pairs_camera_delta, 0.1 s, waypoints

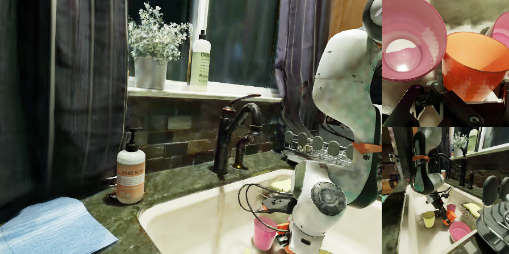R 339 386 704, 11 68 72, 95 -29 12, 66. Camera 291, 9 -98 -18

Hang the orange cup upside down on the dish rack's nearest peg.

position x=+12 y=-19 z=-4 rotation rx=-0.3 ry=-0.2 rz=+0.1 grip=-39
